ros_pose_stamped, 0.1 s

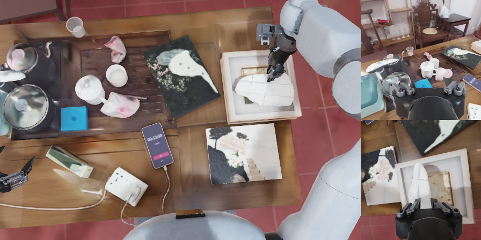R 505 -308 157, -18 3 -98, 97 -15 -18, 26. L 298 447 295, 75 -30 -58, -38 -93 -1, 90. Camera 166 15 1139, 22 -2 -98, -8 -100 0
right_pose: {position: {x: 0.5052, y: -0.3076, z: 0.1573}, orientation: {x: -0.756, y: -0.648, z: 0.058, w: 0.068}}
right_gripper: {position: 0.0264}
left_pose: {position: {x: 0.2979, y: 0.4470, z: 0.2947}, orientation: {x: 0.872, y: -0.174, z: 0.449, w: 0.084}}
left_gripper: {position: 0.0898}

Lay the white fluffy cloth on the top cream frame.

right_pose: {position: {x: 0.5188, y: -0.3101, z: 0.1492}, orientation: {x: -0.756, y: -0.648, z: 0.058, w: 0.068}}
right_gripper: {position: 0.0231}
